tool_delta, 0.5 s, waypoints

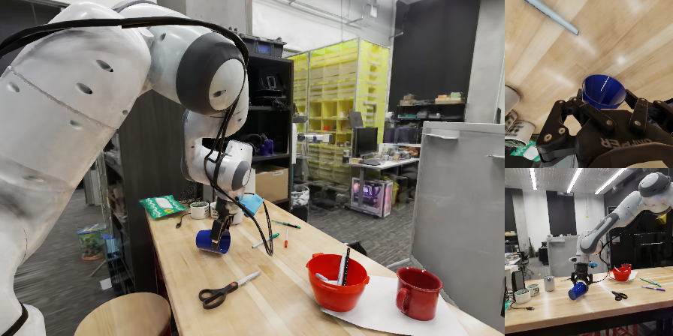R -111 411 804, -23 97 5, -25 -1 -97, 87. Camera 446, 0 20 98, 100 1 0

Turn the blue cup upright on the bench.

R495497505500483497501
